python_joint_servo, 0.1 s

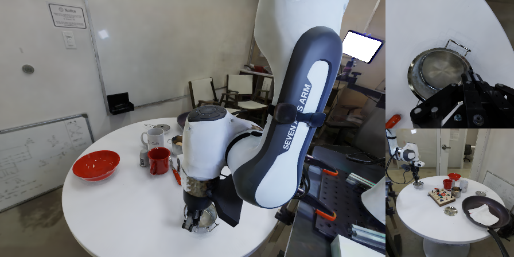R joints 33 40 0 -134 -10 174 29, 394 282 41, 1 0 -100, -26 97 0, 4. Camera 235 524 498, 54 -70 -47, -78 -62 5
arm.servo_j([0.578, 0.693, 0.007, -2.330, -0.178, 3.029, 0.501])
arm.gripper.move(0.004)

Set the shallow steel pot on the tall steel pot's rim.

arm.servo_j([0.443, 0.536, 0.056, -2.363, -0.176, 2.894, 0.398])
arm.gripper.move(0.000)
